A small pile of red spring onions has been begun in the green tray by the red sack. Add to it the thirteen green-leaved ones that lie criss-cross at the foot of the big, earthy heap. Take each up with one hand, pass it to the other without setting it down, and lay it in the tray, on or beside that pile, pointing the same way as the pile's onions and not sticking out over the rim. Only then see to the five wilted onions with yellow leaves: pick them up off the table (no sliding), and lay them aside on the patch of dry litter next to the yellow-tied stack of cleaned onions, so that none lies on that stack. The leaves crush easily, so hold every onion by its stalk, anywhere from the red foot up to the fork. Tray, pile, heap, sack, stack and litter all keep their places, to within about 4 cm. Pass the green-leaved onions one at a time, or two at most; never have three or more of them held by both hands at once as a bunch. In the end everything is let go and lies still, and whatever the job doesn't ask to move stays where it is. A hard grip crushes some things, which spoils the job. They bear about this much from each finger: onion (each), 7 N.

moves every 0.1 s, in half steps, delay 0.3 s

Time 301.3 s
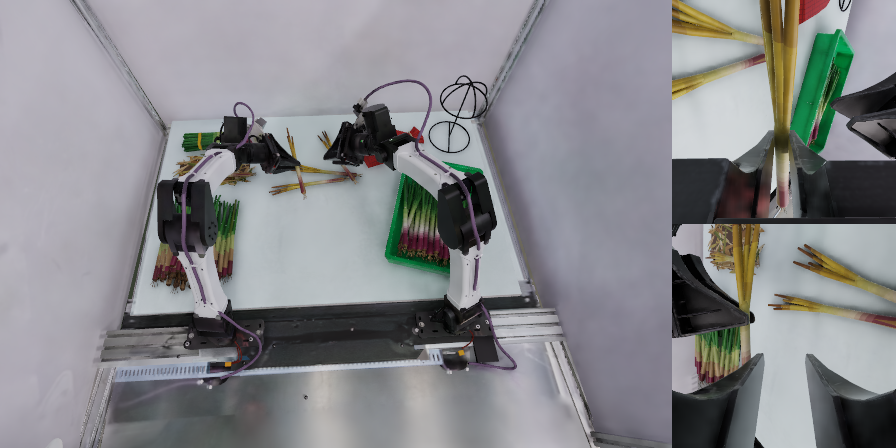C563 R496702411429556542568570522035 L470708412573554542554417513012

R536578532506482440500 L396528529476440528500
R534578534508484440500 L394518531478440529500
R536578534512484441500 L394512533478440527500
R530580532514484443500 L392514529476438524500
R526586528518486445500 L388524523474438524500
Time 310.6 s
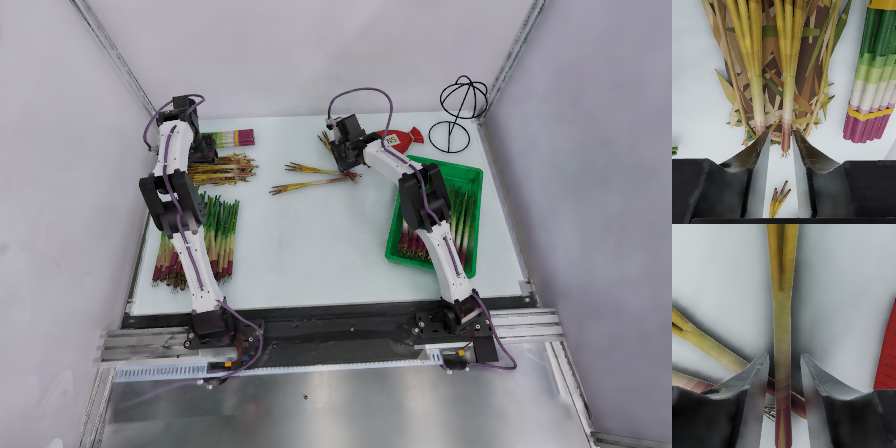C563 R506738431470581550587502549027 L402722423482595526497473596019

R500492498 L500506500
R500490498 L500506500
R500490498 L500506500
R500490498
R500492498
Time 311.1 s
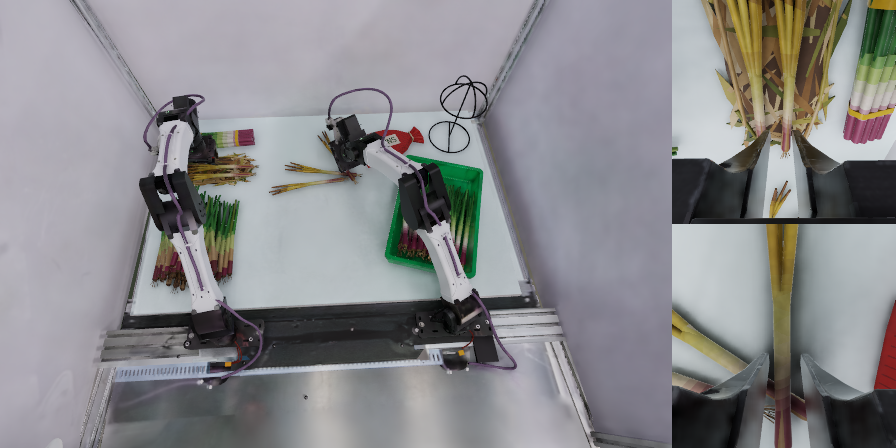C563 R506738431470581550587502549027 L402722423482595525497474596019

R500492498
R500496498
hold
hold
hold
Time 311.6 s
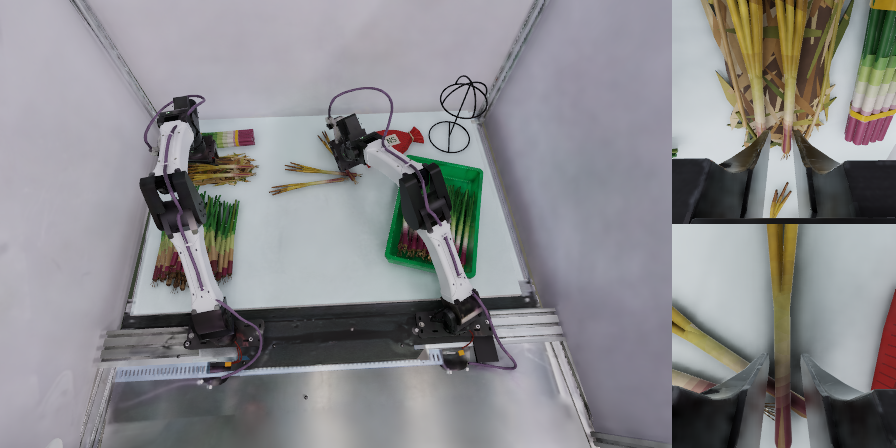C563 R506737431469581550587502549027 L402723423482595525497474597019

hold
hold
hold
R498502500500500500484
R498502500500500500484
R498502500500500500488
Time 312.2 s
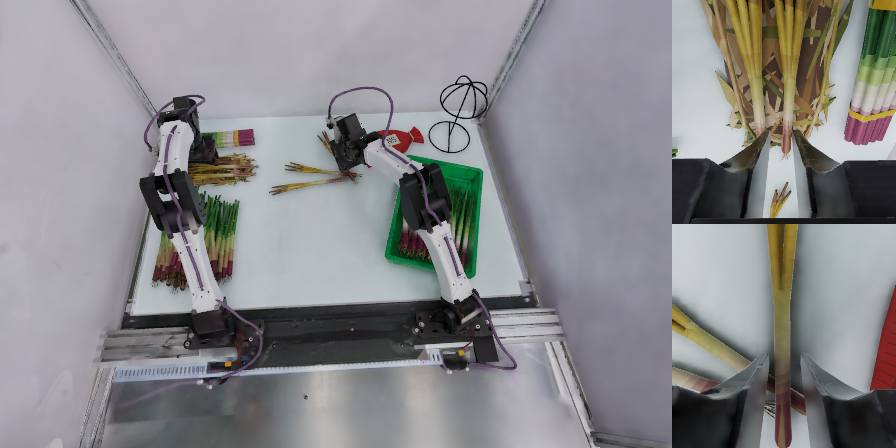C563 R506737431470581550587502549027 L402723423482595525497474596019

hold
hold
hold
R500496500 L502476500500502500523
R502492498 L504450500502504500523
R502472496 L520436495510518499516
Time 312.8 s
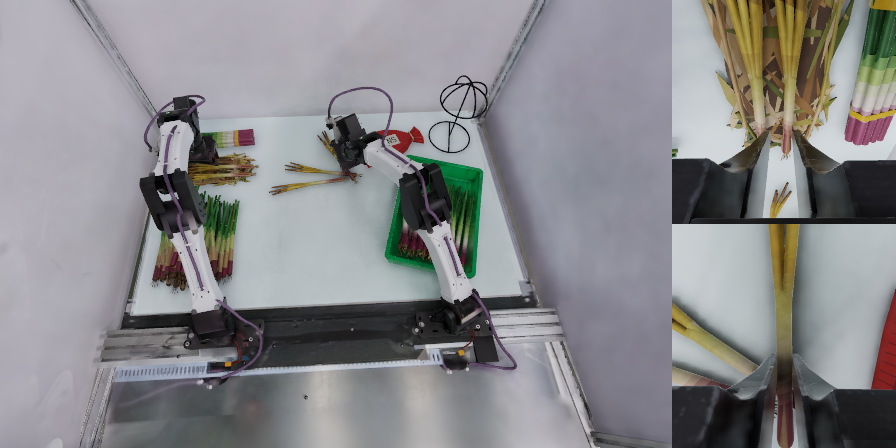C563 R506737430470581550587502549012 L402723423482595525497474597019

R504452494 L539430491516532499500
R505430488498504506500 L561442480520542497500
R503408488497506514500 L573430487530548496500
R493398487494514528500 L582422501542550495500
R487396487491520542500 L591422512547554493500
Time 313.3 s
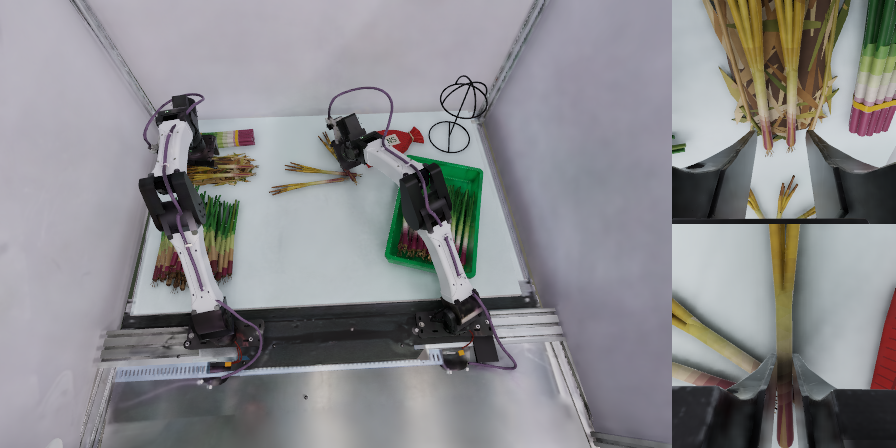C563 R507736429470582548587502549012 L403721421485596525504475597042

R477410478487524549500 L593432512547554491500
R476430470484526555500 L593440512545554489500
R478456462480528555500 L594444510543554489500
R472470462482528557500 L596440508543554487500
R464470470486528559500 L598436508543554485500
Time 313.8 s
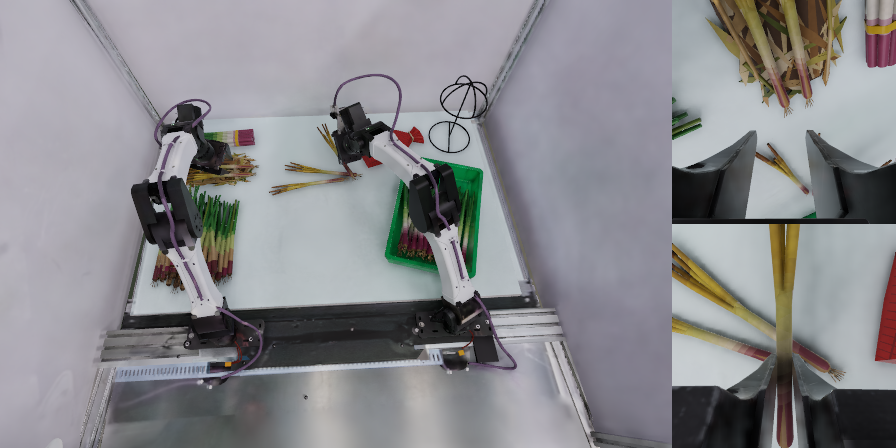C563 R505722424462580547589517543012 L416718416498592539528463589042

R458464473492528564500 L598434504543554483500
R451456477496526566500 L598434502541554481500
R447450478498526566500 L598436501540556479500
R445446482502526566500 L600436497540556477500
R447446482502526566500 L603438493538556474500
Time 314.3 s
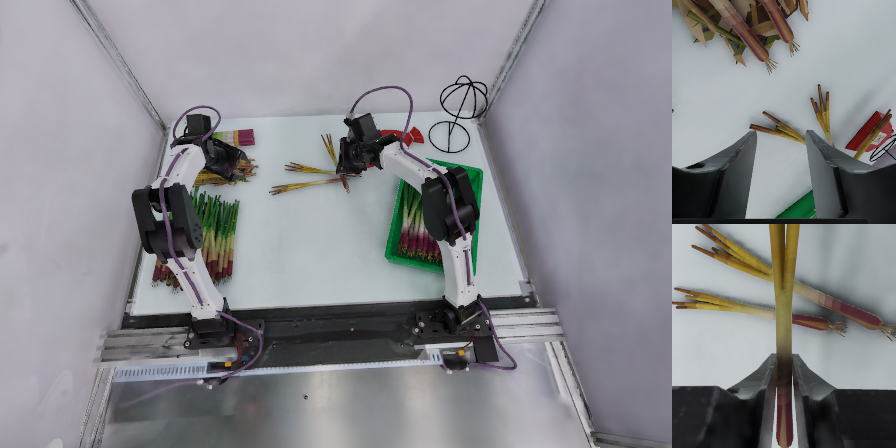C563 R503722412450575543587545523012 L430717414518585550546448572042

R443446476503524568500 L605438489536556474500
R443444476505522569500 L605434489536556472500
R445440476507524569500 L605434487534558470500
R447436478509524569500 L603438483532558470500
R444430472512520561500 L602446479528558468500
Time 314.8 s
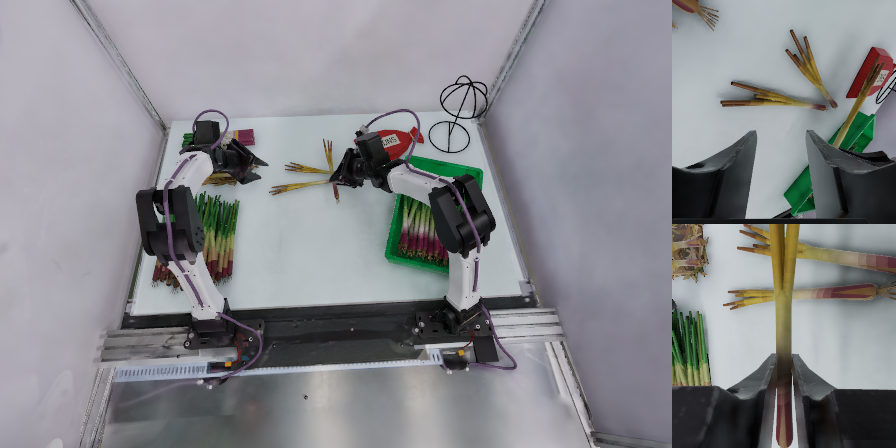C563 R498721404437560550572569506012 L445715411542575551556434550042

R444428468513516551500 L602454477524556468500
R459432485514514537500 L579464483518544473500
R476438504514512527500 L573468485514542475500
R493452522513512519500 L567464488514538475500
R502468524509510513500 L567458490516538475500
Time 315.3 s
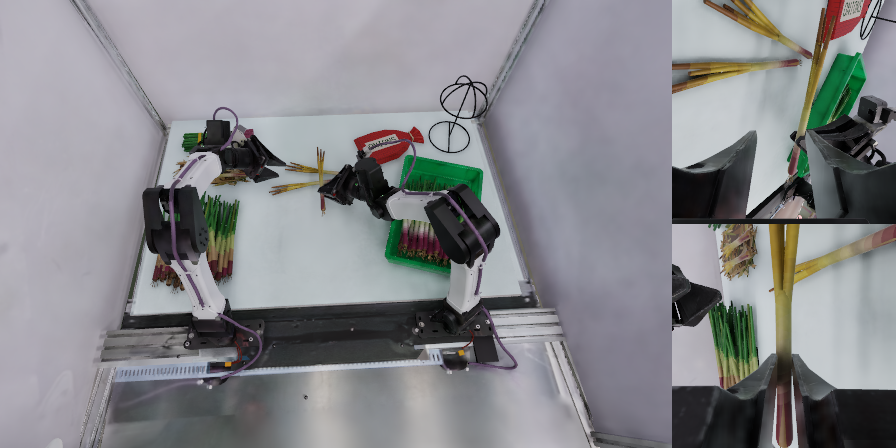C563 R489719392428543555550586499012 L460710408566561544556421526042

R505480520507508509500 L557460492513532479500
R505482518505506508500 L551460491513528481500
R505484516506506506500 L545462493511526483500
R503488512504504504500 L543464491509524483500
R503494508 L543466491509524483500
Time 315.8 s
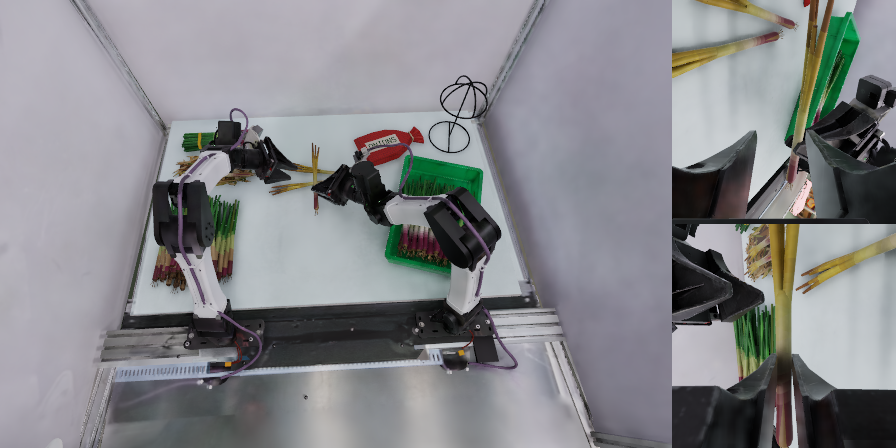C563 R486714392426535558544590501012 L469710406577554533552416515042

L541468489507524482500
L541468489507522482500
L539466489507522482500
L535466490505520486500
L529466492507516488500
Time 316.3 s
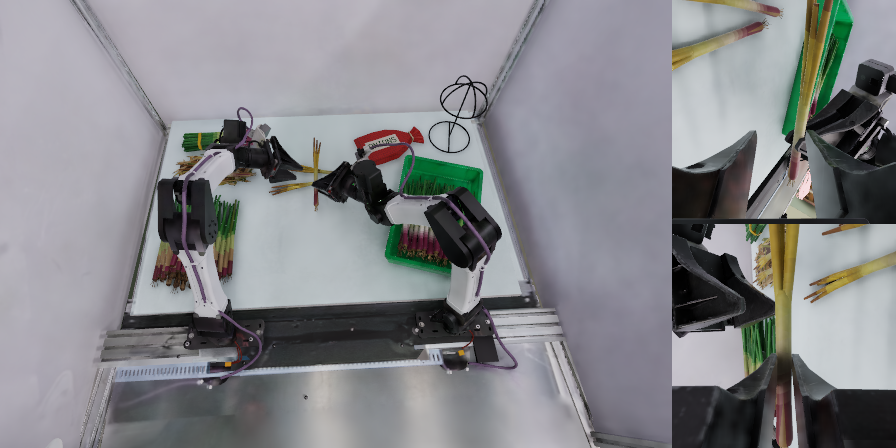C563 R486711393427532560541591502012 L473710405583549528549413509042

L522468495505514488500
L521470491505512490500
L519472491505510490500
L518472493505510490500
L516474495505508490500
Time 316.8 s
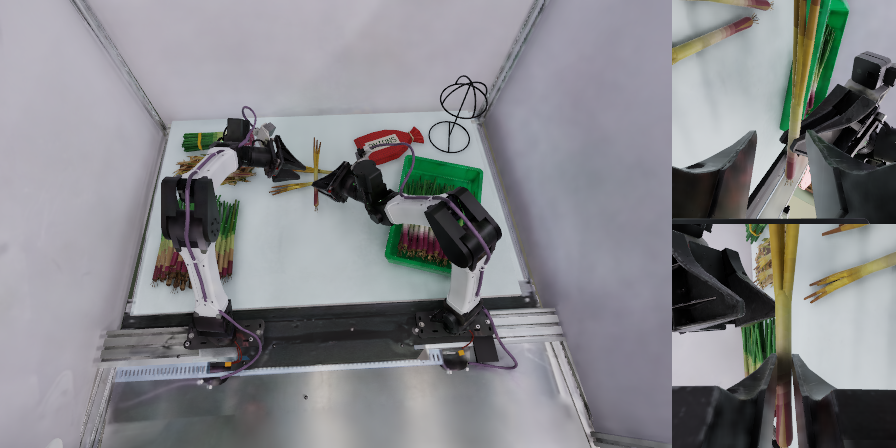C563 R486711394427532560541591502012 L475709405585547524547412505042

L512478497505506492500
L506488498
L502494500
L500496502
L500498504
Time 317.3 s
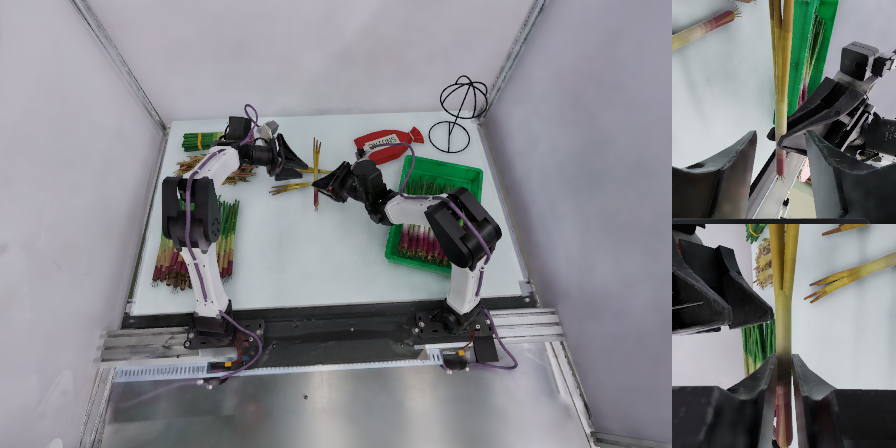C563 R486711394427532560541591502012 L477706404588543521543410502042

L500498504
hold
hold
hold
hold
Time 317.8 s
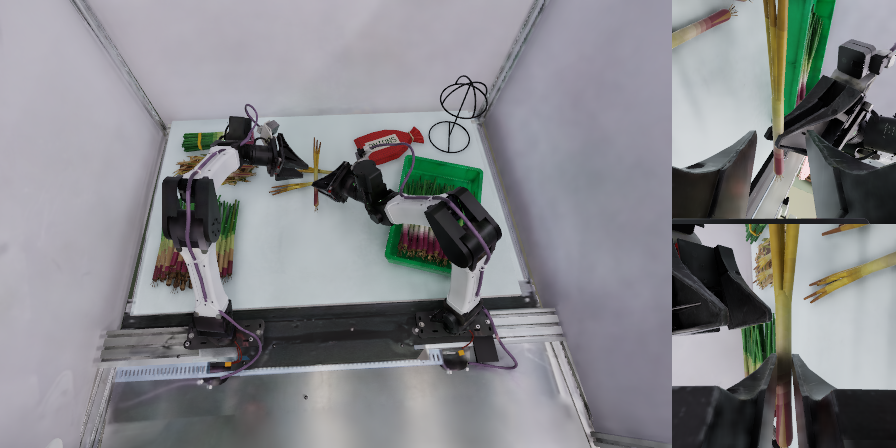C563 R486712394427532560541591502012 L478705404588542521543410502042

hold
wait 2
L512510495500502502500
L523518489
L523518489
L525524492
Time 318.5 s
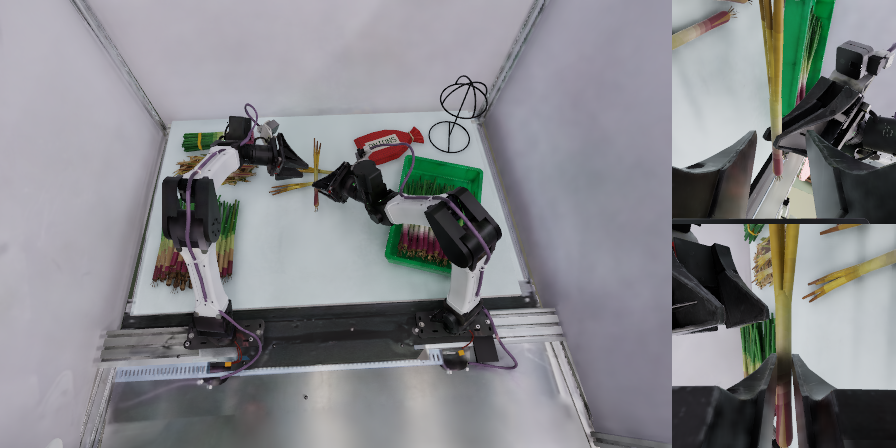C563 R486712393427533560542591501012 L478705404588542521542409501042

L520524495
L518524499
L516526499498498504500
L516526499
L514526501
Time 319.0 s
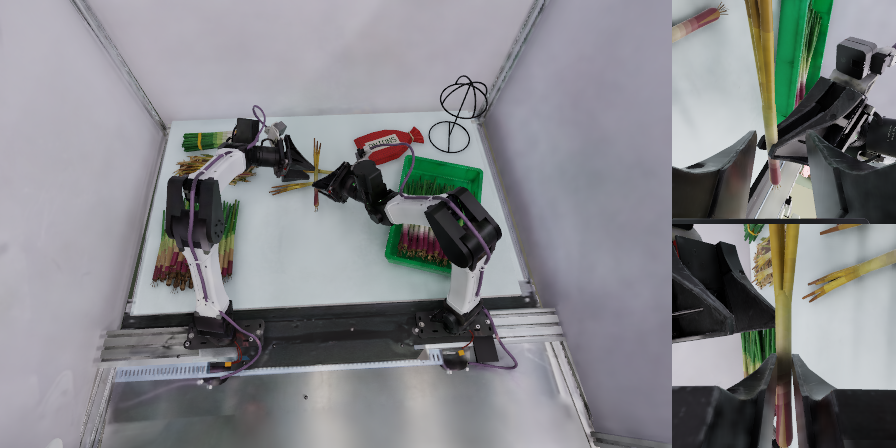C563 R486712393427533560542591501012 L483706403589541519542409499042

L512530501
L512532501
L506532498
L504532496496498504500
R496498498 L502532496
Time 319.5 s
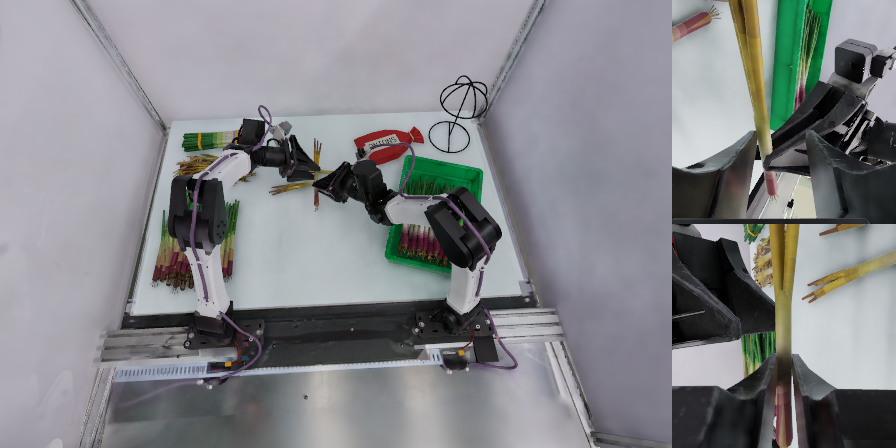C563 R487712394427533560542591501012 L486706403589541520542409498042

R496500498 L502532496494500504500
L502530496494500504500
L502530496494500504500
L500528496494500504500
L498522498
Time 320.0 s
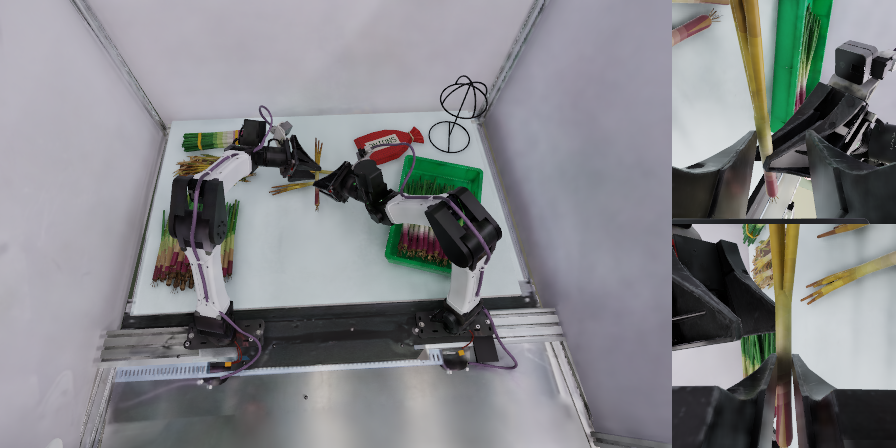C563 R487712394428533561542591501012 L487707403589541520542409498042

L494512500
L496504500
hold
hold
hold
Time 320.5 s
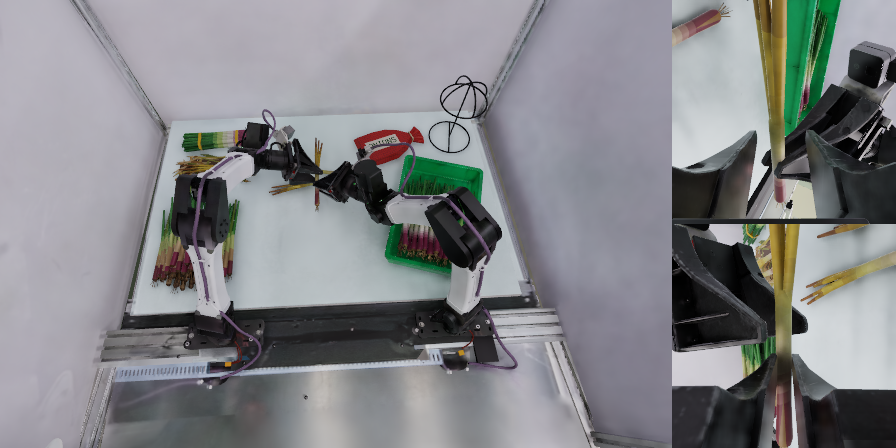C563 R487712394428533561542591501012 L488710403589542519543410500042

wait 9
L502500500
L506504500
L504504500502500498468
L502502502502498498468
L504502502502498498477
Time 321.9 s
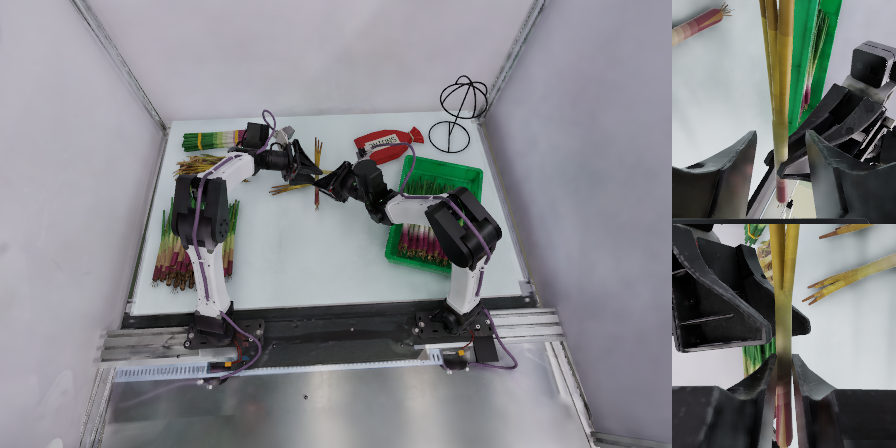C563 R487712394428532561542591501012 L487711402588543519544410500042

L504498506
L502498506
L502496506
R500498502502500500523 L502498506
R500498500502500500523 L502498506
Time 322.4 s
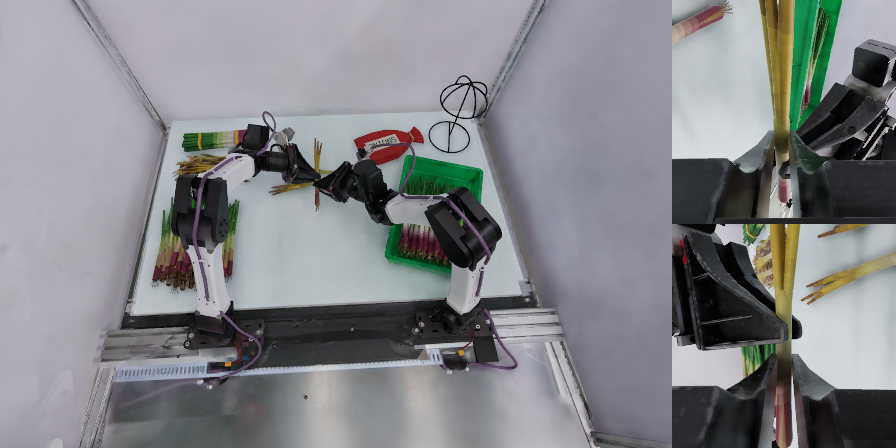C563 R487712394428533561542591501012 L488712402589542518543410501012

R500500500500500500517 L502496504
R500504498 L502494500
R502506498 L502494498
R502506498 L502494498
R502506498 L502494498
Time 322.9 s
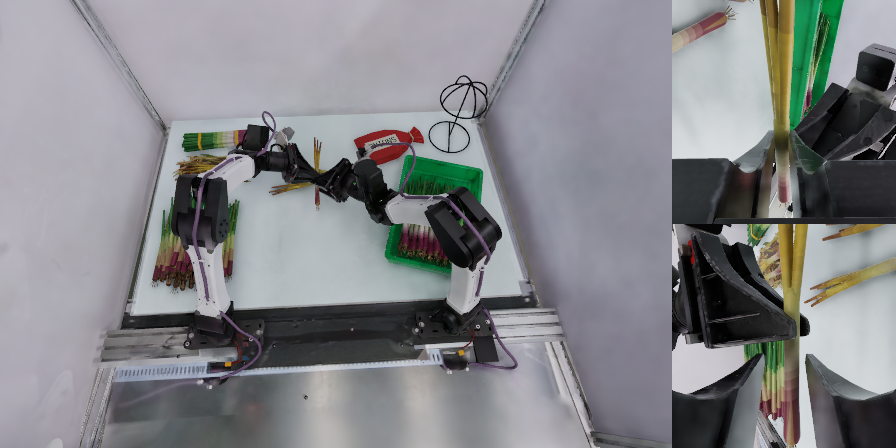C563 R487711394427531561541591502035 L487712403588542520543410500012

R526496498 L502496498
R550484499 L502496498
R573476489497494484500 L479496511500498502500
R595468482496488470500 L458496523500496502500
R572474479498488472500 L458496523
R569484462496482464500 L441496536501482508500
R567496456495480458500 L429506541499470514500
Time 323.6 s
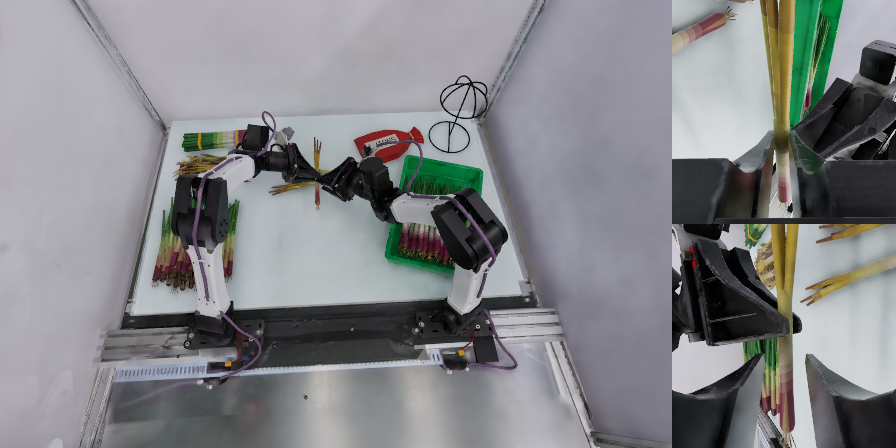C563 R492709395428534561543590501035 L487712403588543520543410501012

R557502462492484463500 L444512532497472514500
R569488462497484462500 L435508536495464518500
R575484461499484460500 L429498539495458520500
R561490464498486466500 L440488534499466516500
R569486460501484462500 L429482541501460518500
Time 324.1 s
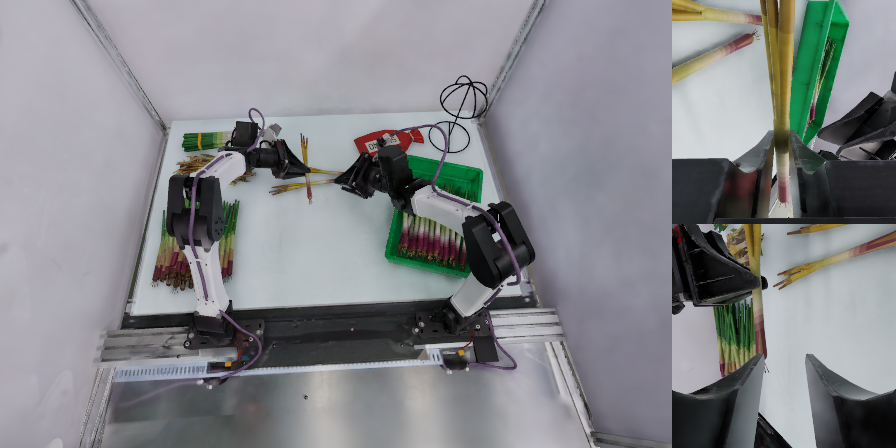C563 R505705391432547555559581503035 L479713408583547529547412507012

R575486455501484458500 L423484543499456520500
R565492462500486464500 L438490534497464516500
R575486461503488460500 L427492537495460518500
R583486459505488456500 L421492539493456518500
R570490467505490462500 L434490532495462516500
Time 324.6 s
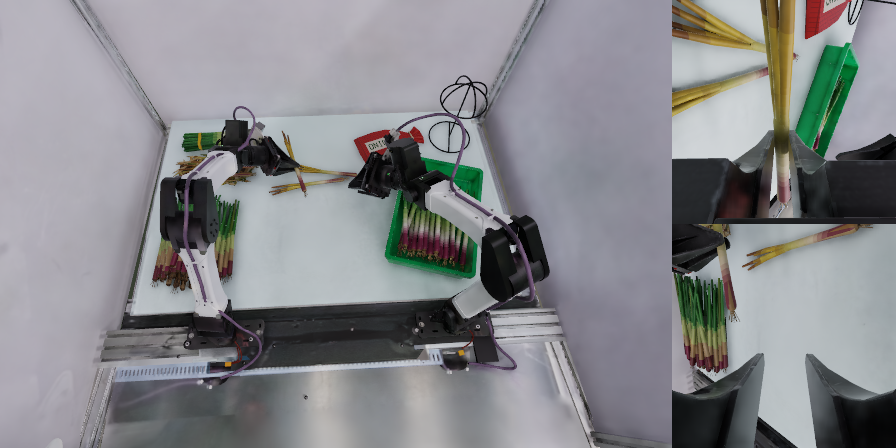C563 R516702385438560551573568509035 L469714414571556543553418519012

R580486465507492460500 L425484539495458516500
R587484464509492456500 L419476545495454518500
R574490469507494462500 L431472540497462514500
R580484467506496468500 L421470545495458516500
R586482466506496472500 L415474544493454518500
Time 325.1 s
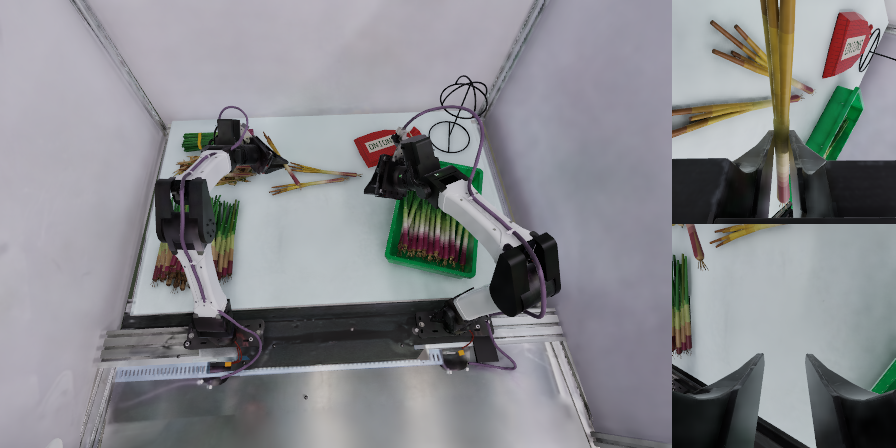C563 R526699380446569549583553517035 L459717419556565552555424536012

R574488471503498478500 L430478535493462514500
R552494477501498484500 L420488535491458515500
R527504482499498488500 L410500530485454515500
R517512487495498490500 L396508531481446517500
R515510489495500492500 L386514532479442517500
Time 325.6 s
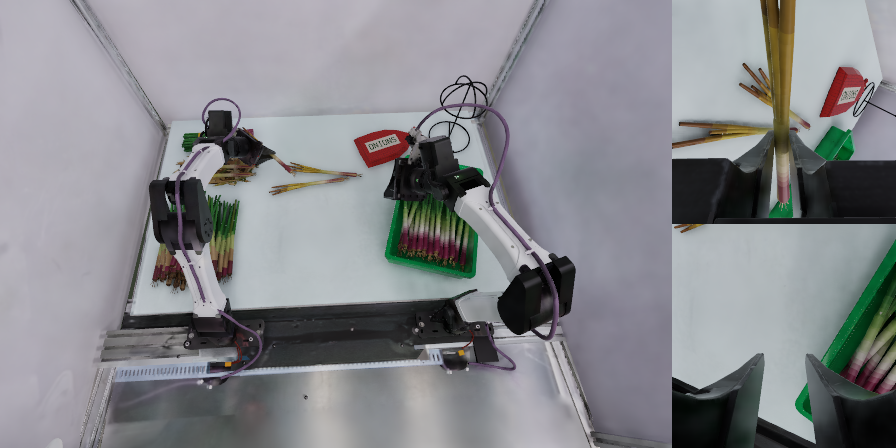C563 R538695375455572552589540521035 L449714425538570560551430550012

R515510491495500492500 L382528524475440514500
R513508493496502494500 L383538514471438514500
R508504497 L383540506469438512500
R506500500 L382536502469438512500
R504498502 L382536500469440510500
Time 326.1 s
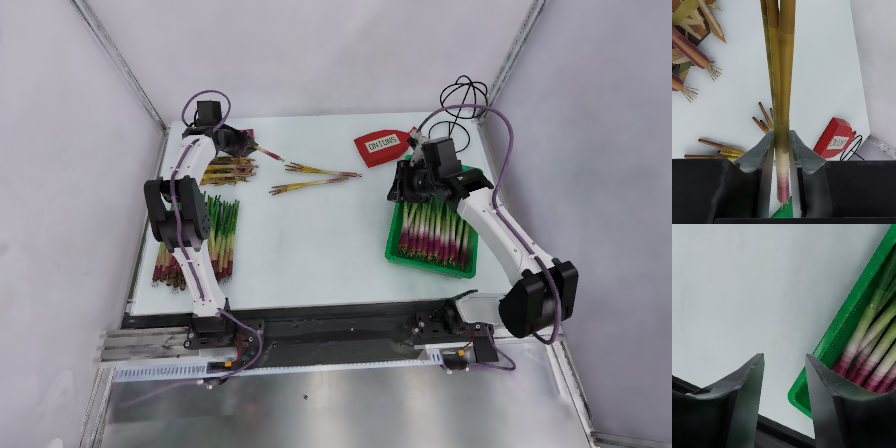C563 R540695374456574551590537522035 L434712431516577562540438567012

R502496502 L382540496467438508500
R500496502 L386552494468440506500
R498496502 L392562491466440506500
R498496502 L410576490472456504500
R498496502 L428578491478470505500
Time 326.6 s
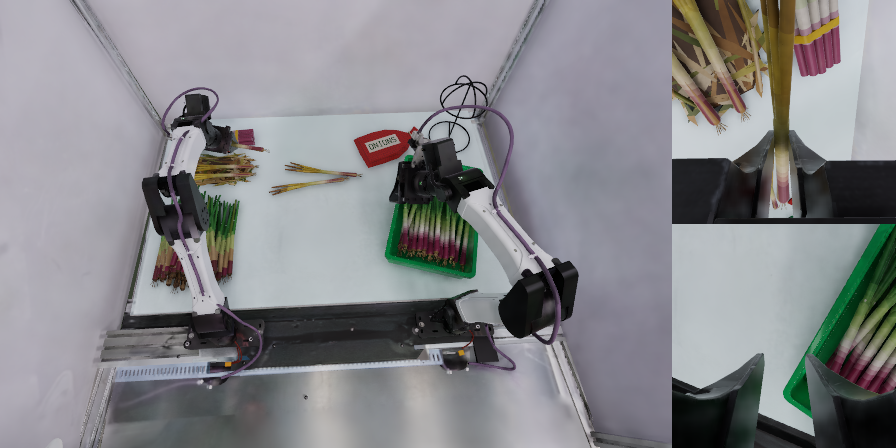C563 R541696373458576550591536521035 L416715434495585552517449584012

R498496502 L445574488484482505500
R498496502 L458554493490490505500
R498496502 L466544498494492506500
R498496502 L470542502496494506500
R498496502 L472546502496494506500
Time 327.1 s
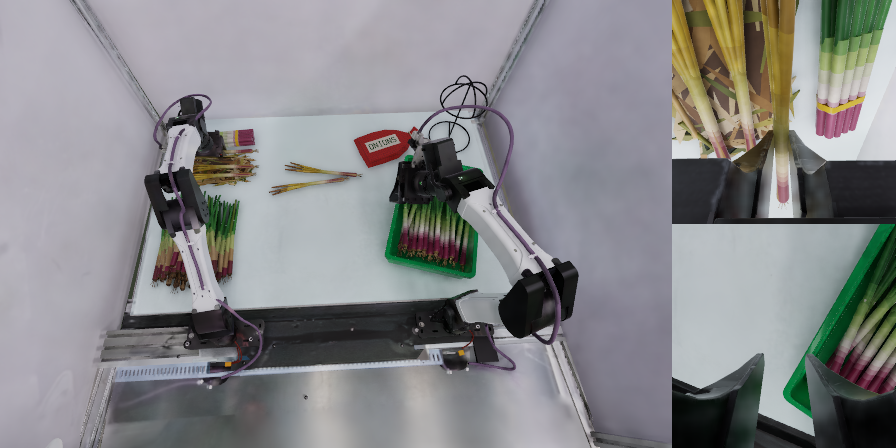C563 R541696373458576550591536521035 L405726434486591540500459591012

R498496502 L472552500494494506500
R498496502 L474550496494494506500
R498496502 L474548494494494506500
R498496502 L474548494494494506500
L474544496494494506500
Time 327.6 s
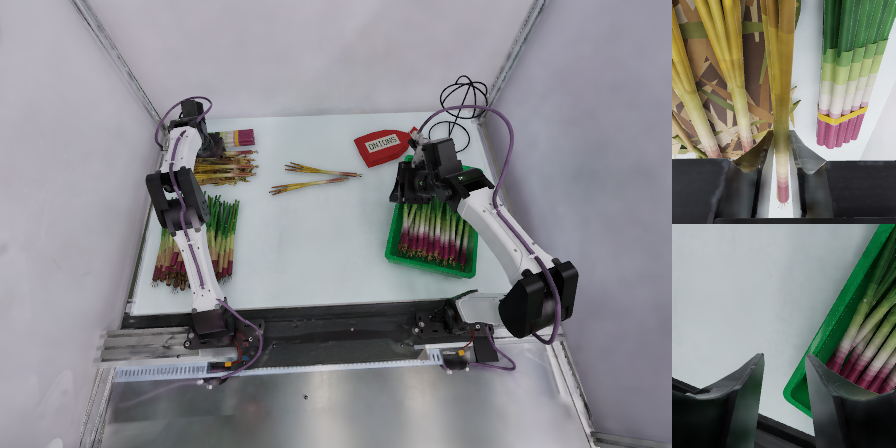C563 R541696373458576550591536521035 L405729436486590541499459591012

L474542496494494506500
L474540494494494506500
L474534492494494506500
L474530492494494506500
L475530490494494506500
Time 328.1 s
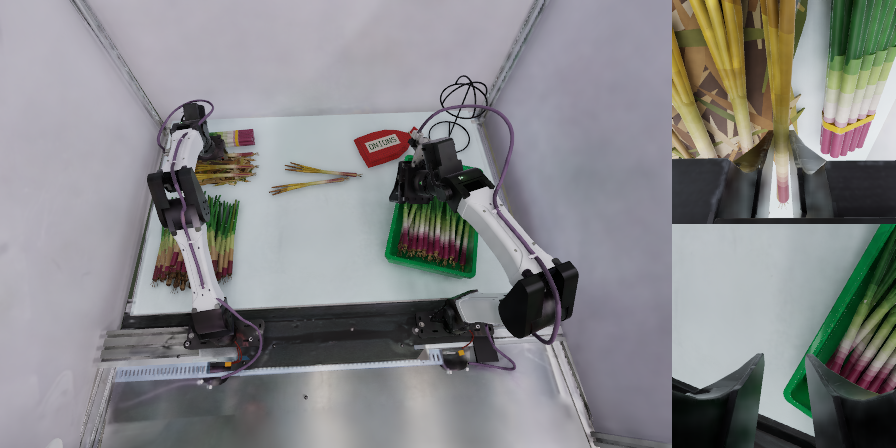C563 R541696373458576551591536521035 L405732436486590541499459591012

L475530490492494505500
L477528490494494506500
L483522491494496504500
L490508495
hold
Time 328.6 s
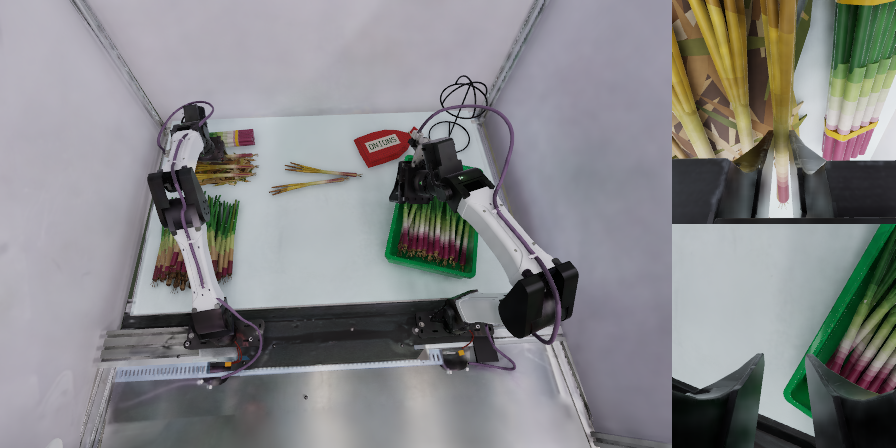C563 R541696374458576551591536521035 L403734436485590540499460591012

hold
L504498500
hold
hold
hold
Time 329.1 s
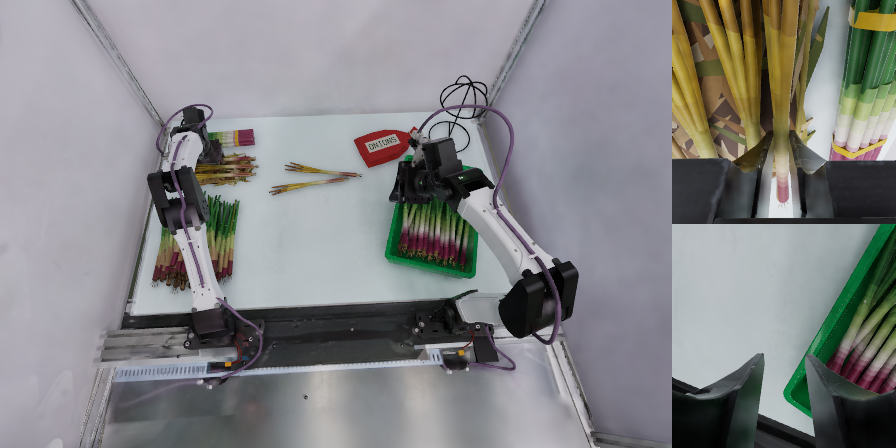C563 R541696374458576551591536521035 L401736435482591538498461592012

L502496500
L502496500
L502496500
L502496502
L502496502
L502496502
L502496502
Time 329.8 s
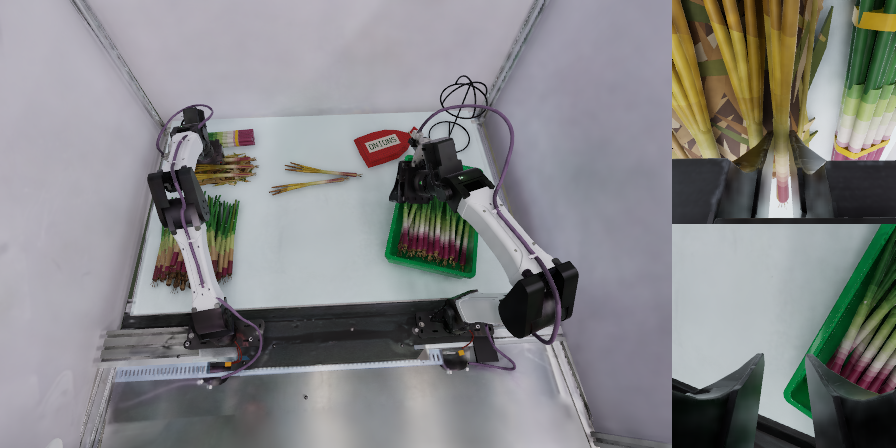C563 R541695374458575551591536521035 L401737435482591537498462592012

L502496502
L502496502
L502496502
L502498502
L502498502502500500508
L502498502502500500508
L502498502502500500507
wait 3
L500482494
L501468486
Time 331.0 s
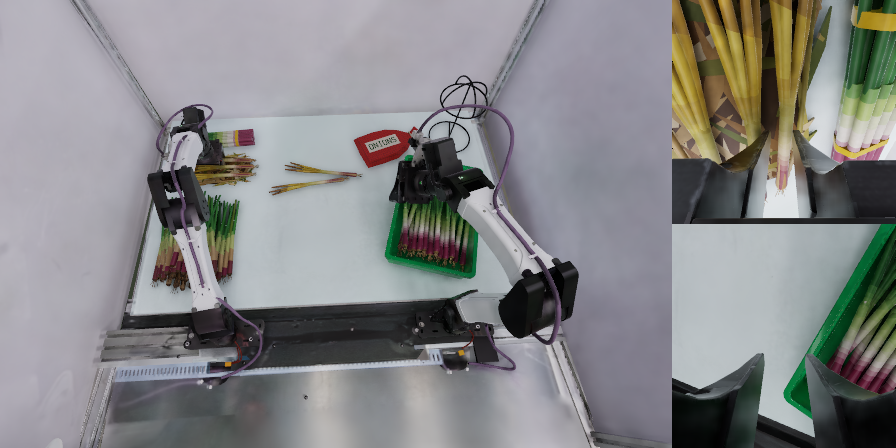C563 R541695374458575551591536521035 L401736435482591537498462592019

L506444476498504500500
L512422467498506502500
L522414463498522504515
L528414466497536508515
L536432468495550510511
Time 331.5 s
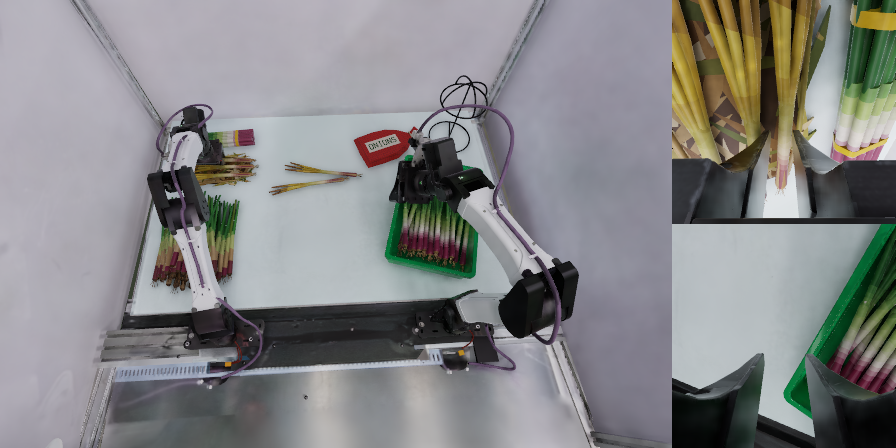C563 R541695374458575551591536521035 L401736435483591537498462592019

L546456467491556509500
L556470472489562511500
L564468476493564512500
L565462480497566512500
L565460484499564512500
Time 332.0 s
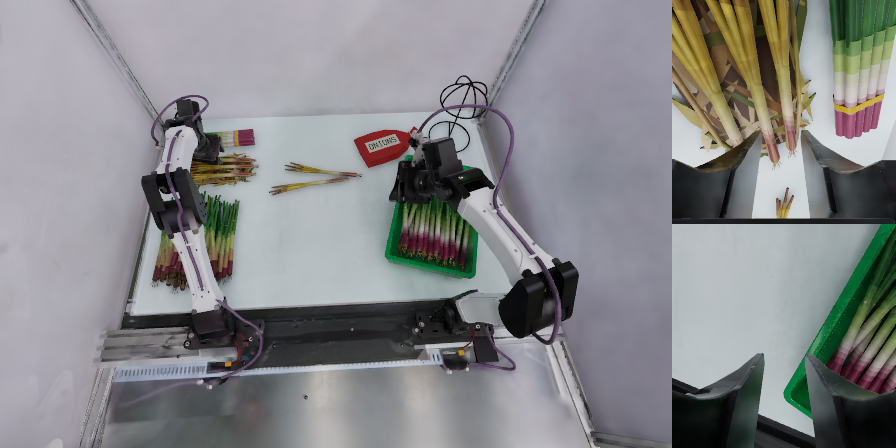C563 R541695374458575551591536521035 L404726431487591538516464592034

L561458484501564514500
L559456486501564514500
L559454486503564514500
L559452488505564512500
L559454488507564513500
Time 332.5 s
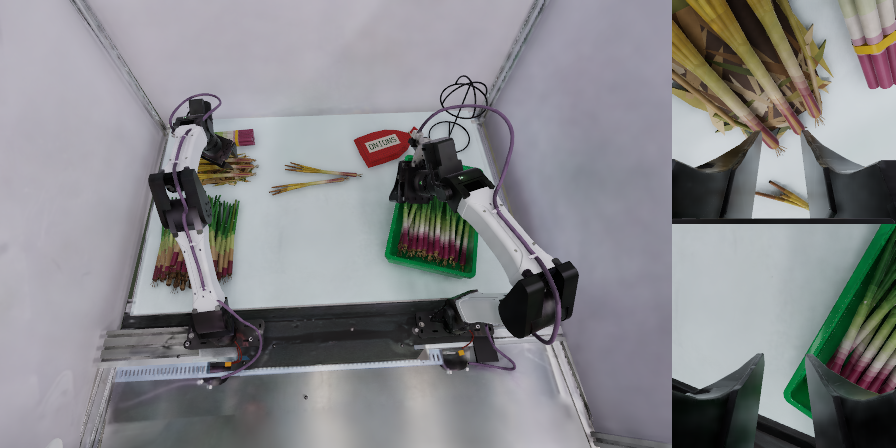C563 R541695374458575551591536521035 L415727428495593536548470583034

L559454486507564513500
L559452486509564513500
L561452486509564513500
L559456484509564513500
L559460484509564511500
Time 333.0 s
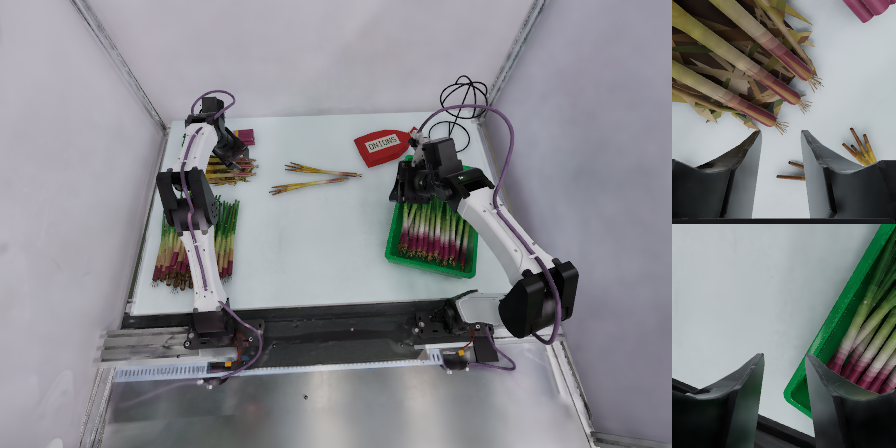C563 R541695374458575551591536521035 L425727426502593537575474561034

L559462482509564511500
L559464482509564511500
L559464480509564511500
L559464480509564509500
L560466478511564509500
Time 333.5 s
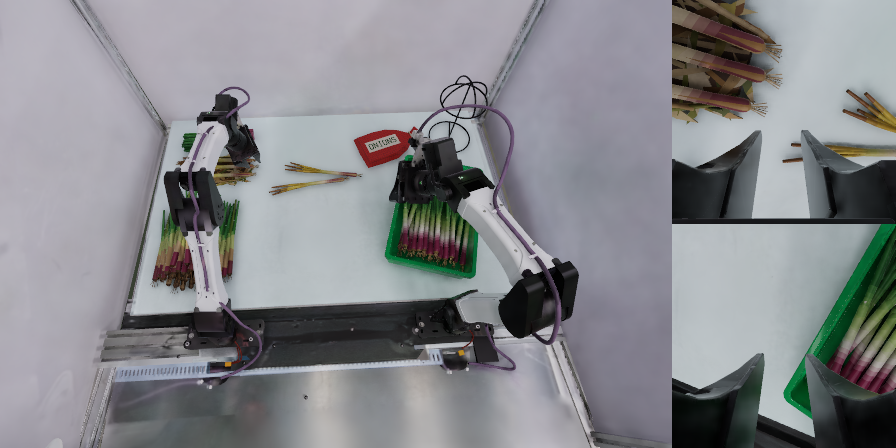C563 R541695374458575551591536521035 L435725425509592537592478531034

L560466478512564507500
L560464478514564507500
L561462484514564505500
L561464482516564505500
L561466482516564503500
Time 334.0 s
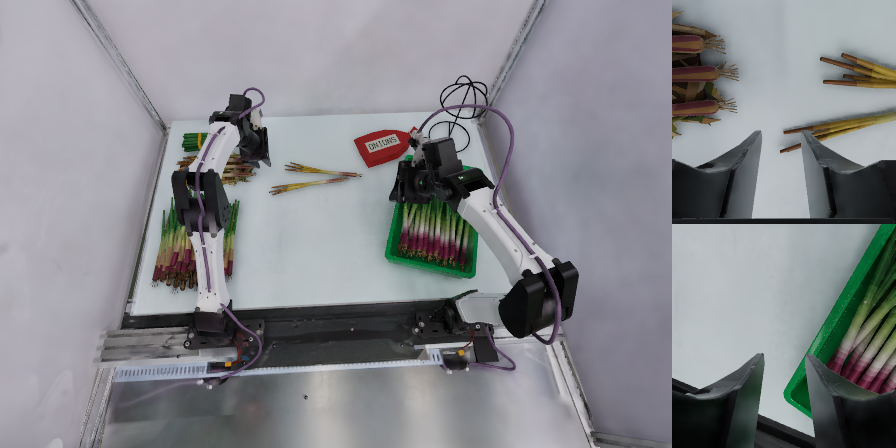C563 R541695374458575551591536521035 L444724423517592536598482498034

L561466482516564503500
L563464484516564501500
L563466484516564501500
L565464482516566499500
L565464482516566497500
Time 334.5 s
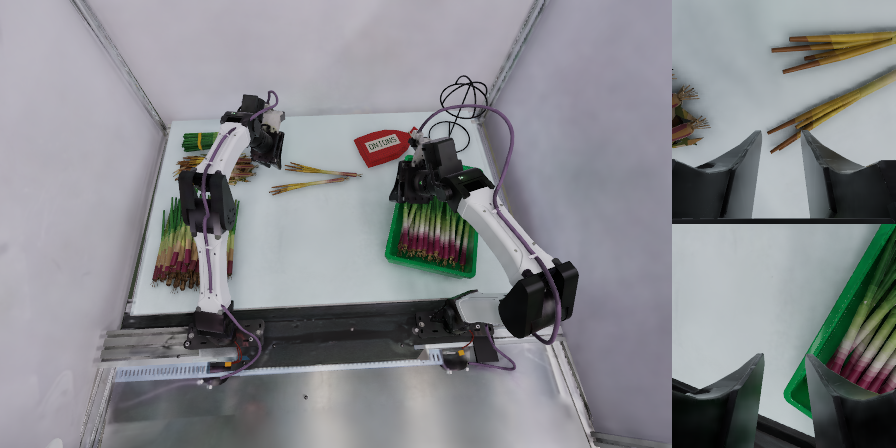C563 R541695374458575551591536521035 L454723420526591533592487464034

L565464482516566497500
L565462484518564495500
L567464484516564493500
L567470482516566493500
L569472483514566493500
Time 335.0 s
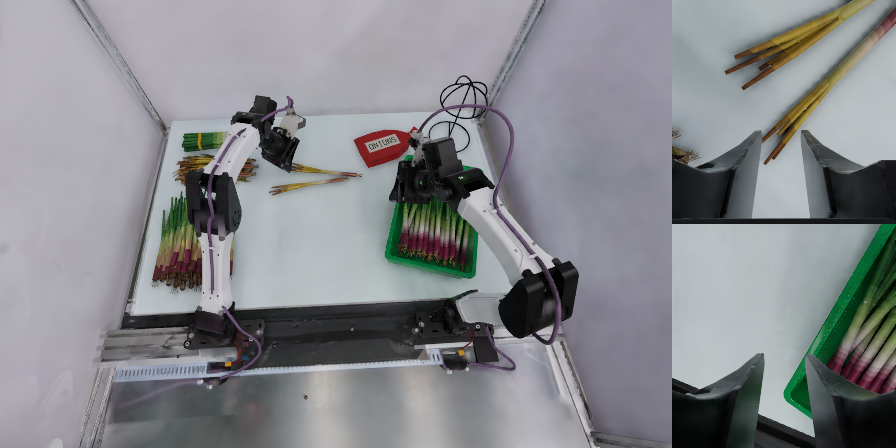C563 R541695374458575551591536521035 L463722418536589528575491435034

L567486480513566491500
L568500476509566493500
L564522474505566492500
L558536474503564492500
L546532475501550492500
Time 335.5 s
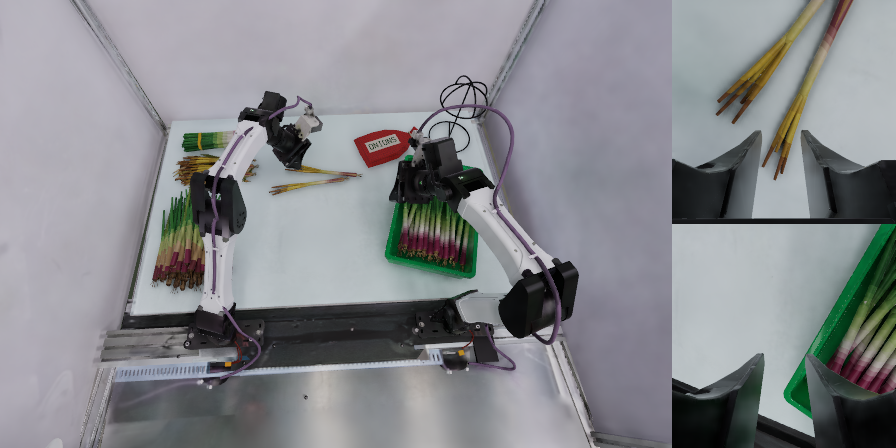C563 R541695374458575551591536521035 L473716417546585524549499413034

L536530476499536492500
L529522480498526494500
L527524482498520494500
L525530482496518494500
L525534482494516494500
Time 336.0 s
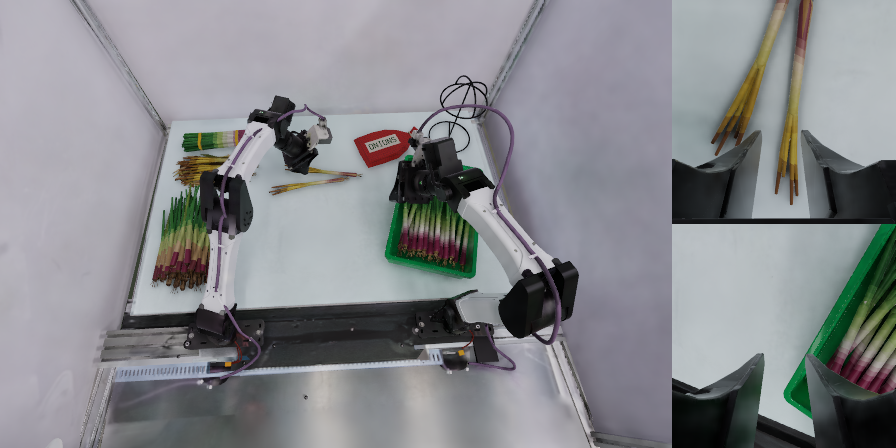C563 R541695374458575551591536521035 L479721415553584514524501403034

L525532484494514494500
L527534486496514494500
L525534484494512494500
L523532482492510495500
L523522483494510494500
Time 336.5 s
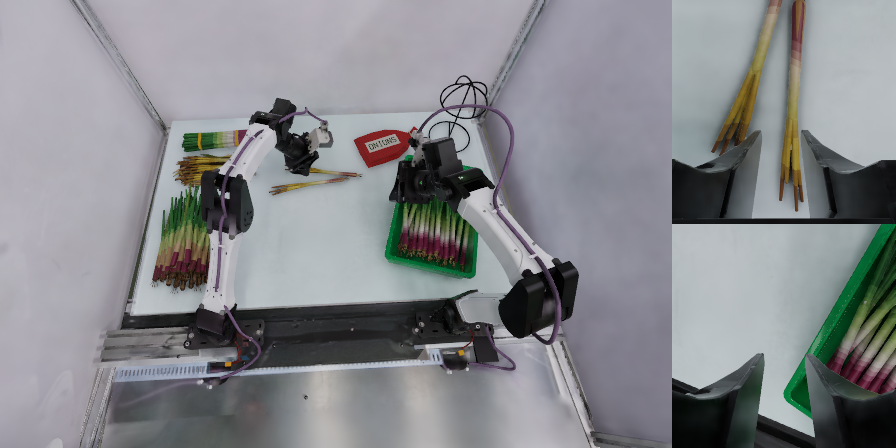C563 R541695374458575551591536521035 L480723415554583513519503402034

L521520485494508494500
L521518485494508494500
L521516483494508496500
L519514485494508496500
L513512489494506498500
